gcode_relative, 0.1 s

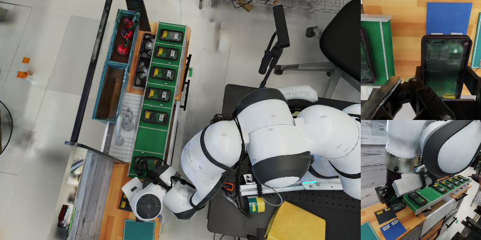R 599 259 127, 18 1 -98, -8 100 0, 59. Camera 455 201 1291, 5 -24 -97, -98 -19 0

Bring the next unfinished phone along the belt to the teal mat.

G91 G1 X-1.4 Y19.6 Z-7.8 A0.0 B0.0 C0.4 S18.6
